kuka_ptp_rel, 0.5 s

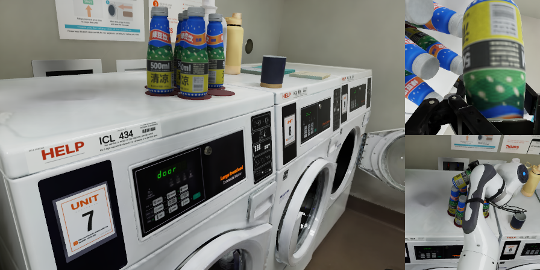R joints -17 16 -6 -62 45 112 17, 741 -133 325, 71 41 -57, 34 51 79, 63. Camera 202 432 145, 61 -72 -33, -75 -66 5

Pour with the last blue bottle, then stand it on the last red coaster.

PTP_REL {A1 -5.79, A2 0.45, A3 -1.49, A4 -2.32, A5 8.80, A6 -4.74, A7 -4.21}
GRIP(23.0)
